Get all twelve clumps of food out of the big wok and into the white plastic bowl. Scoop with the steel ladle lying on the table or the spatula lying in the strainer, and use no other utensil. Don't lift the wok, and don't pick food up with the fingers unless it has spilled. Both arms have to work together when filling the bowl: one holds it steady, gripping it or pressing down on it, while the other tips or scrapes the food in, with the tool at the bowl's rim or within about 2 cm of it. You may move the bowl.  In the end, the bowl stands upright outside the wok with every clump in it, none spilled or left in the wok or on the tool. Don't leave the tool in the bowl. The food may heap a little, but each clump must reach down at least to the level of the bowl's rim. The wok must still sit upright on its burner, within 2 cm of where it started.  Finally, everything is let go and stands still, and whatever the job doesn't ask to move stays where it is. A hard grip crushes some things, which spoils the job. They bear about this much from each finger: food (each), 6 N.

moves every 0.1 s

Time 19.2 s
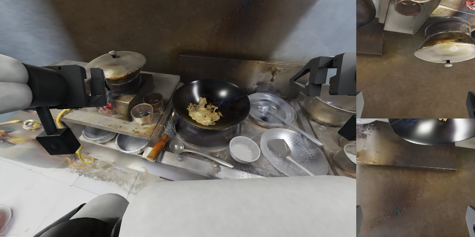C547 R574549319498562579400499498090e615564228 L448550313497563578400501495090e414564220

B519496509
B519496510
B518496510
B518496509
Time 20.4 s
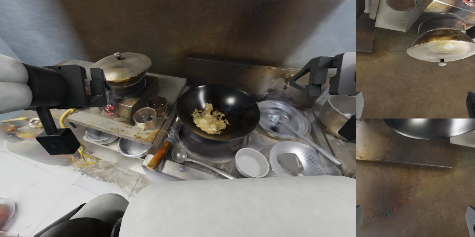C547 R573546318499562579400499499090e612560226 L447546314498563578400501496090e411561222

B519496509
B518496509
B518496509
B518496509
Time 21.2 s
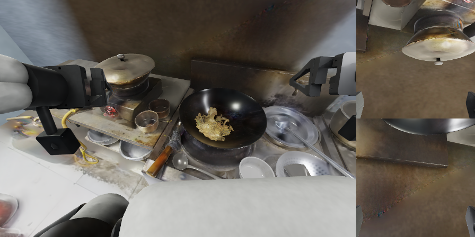C547 R576543320498562579400499498090e616558229 L450544316497563578400501495090e415558222

B519496509
B519496509
B519496509
B519496509
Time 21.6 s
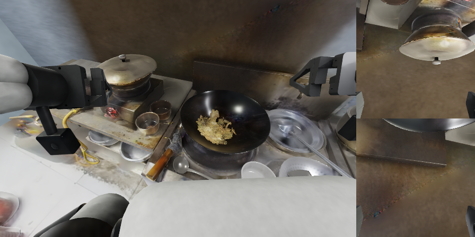C547 R575544318498562579400499498090e616558227 L449544313497563578400501495090e415559220

B518496509
B518496509
B518496509
B519496509
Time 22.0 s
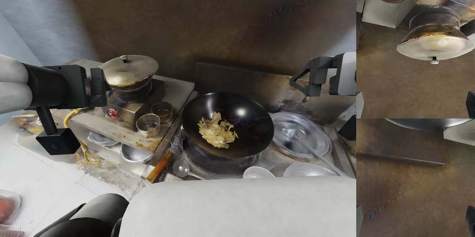C547 R576544320498562579400499498090e616558228 L450544315497563578400501495090e415559222

B519496509
B514497506
B509498504
hold
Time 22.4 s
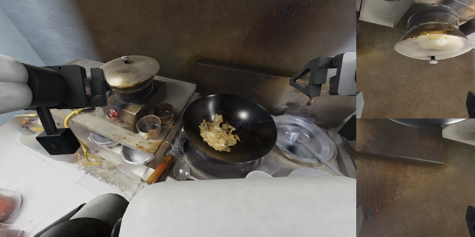C547 R574545319498562579400499498090e615559228 L448546314497563578400501495090e414560221

hold
hold
hold
R503501499500501501500 L501501501500500499500
R507503498500502502500 L501502502500500497500
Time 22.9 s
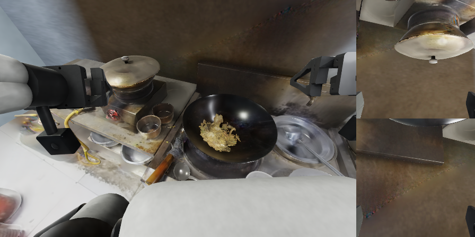C547 R575545319499561579400499499090e614560227 L449546314498563578400502496090e414560221

R515507495499504504500 L501505503499499494500
R522512493498505506500 L501508503498498491500
R528516490498506508500e487526488 L501511504498498489500e504516501
R531516489499508510500e485531490 L501512505498498487500e505520502
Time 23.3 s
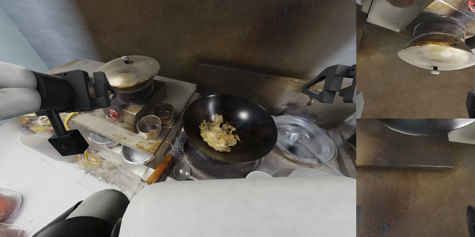C547 R585551316498564577401488507090e611566222 L449551316505566575401515494090e415564220

R524507491502507506500 L502502503501499490500
R524509490501507506500 L501503503500498489500
R527517490500508508500 L503511505498499487500
R528518489500508509500e482526495 L502512505498498487500e507518500
